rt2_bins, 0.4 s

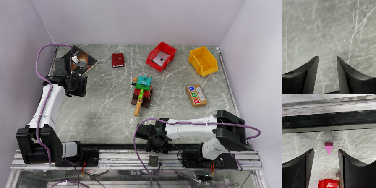R 102 -83 34, 8 -4 -100, 9 100 -3, 49. L 297 303 150, 54 -14 -83, -24 -97 0, 37. Camera -200 28 953, 52 -3 -85, 0 -100 3

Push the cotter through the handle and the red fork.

0 130 129 121 128 127 130 118 128 128 128 128 128 128 148
